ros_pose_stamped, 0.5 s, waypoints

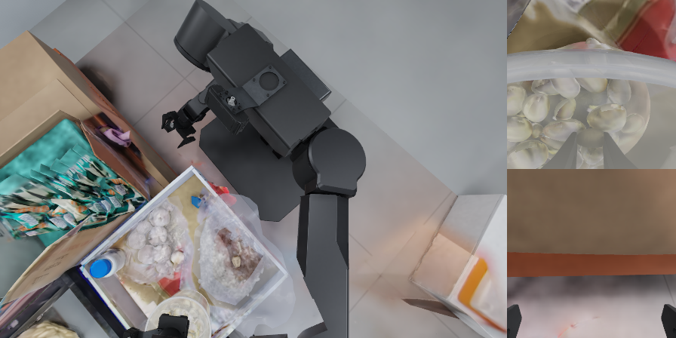R 360 -268 -191, 83 -9 -56, -1 -99 16, 99. L 634 275 86, 1 -2 -100, -73 -69 1, 19. Base. Camera 288 168 801, -10 -11 -99, -76 65 0
right_pose: {position: {x: 0.3602, y: -0.2677, z: -0.1907}, orientation: {x: 0.881, y: 0.033, z: 0.466, w: 0.071}}
right_gripper: {position: 0.0993}
left_pose: {position: {x: 0.6335, y: 0.2750, z: 0.0856}, orientation: {x: 0.918, y: -0.396, z: 0.009, w: 0.008}}
left_gripper: {position: 0.0189}
base: {forward: 0.0000, left: 0.0000, turn_left: 0.000}

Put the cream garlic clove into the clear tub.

right_pose: {position: {x: 0.3603, y: -0.2677, z: -0.1909}, orientation: {x: 0.882, y: 0.033, z: 0.466, w: 0.071}}
left_pose: {position: {x: 0.6347, y: 0.2718, z: 0.0885}, orientation: {x: 0.917, y: -0.398, z: 0.017, w: 0.010}}
left_gripper: {position: 0.0137}
